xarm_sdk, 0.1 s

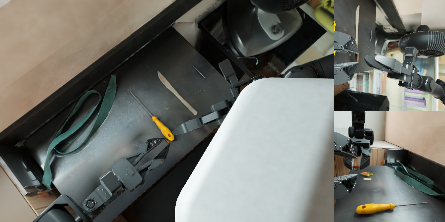R 240 -49 137, 34 88 -32, 0 -34 -94, 33. L 241 1 120, 1 -98 -20, -100 -1 1, 16. Camera 166 58 877, 18 -16 -97, -66 -75 0
right.set_servo_cartesian([239.7, -48.9, 136.6, -108.8, -6.7, -19.0])
right.set_gripper_position(301)
left.set_servo_cartesian([240.5, 1.2, 119.5, 177.6, -78.2, -87.0])
left.set_gripper_position(147)

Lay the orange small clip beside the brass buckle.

right.set_servo_cartesian([231.7, -63.6, 148.5, -109.0, -6.6, -18.9])
right.set_gripper_position(306)
left.set_servo_cartesian([251.1, 28.3, 116.1, 178.7, -71.6, -82.5])
left.set_gripper_position(18)
